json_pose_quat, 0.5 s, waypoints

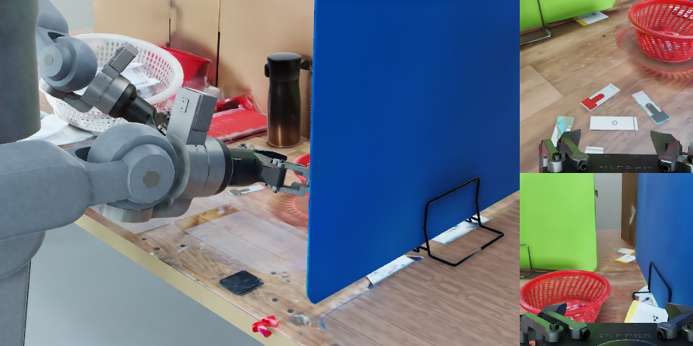R 417 -215 136, 95 14 -27, 14 -99 -1, 103. L 426 122 42, 66 -42 -62, -54 -84 -1, 77. Camera -112 -908 483, 50 78 -38, 84 -54 -1
{"right": {"position": [0.417, -0.215, 0.136], "rotation": [0.047, -0.796, -0.052, -0.601], "gripper": 0.103}, "left": {"position": [0.426, 0.122, 0.042], "rotation": [0.119, 0.861, -0.258, 0.422], "gripper": 0.077}}

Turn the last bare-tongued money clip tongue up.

{"left": {"position": [0.460, 0.102, 0.008], "rotation": [0.119, 0.862, -0.258, 0.421], "gripper": 0.078}}
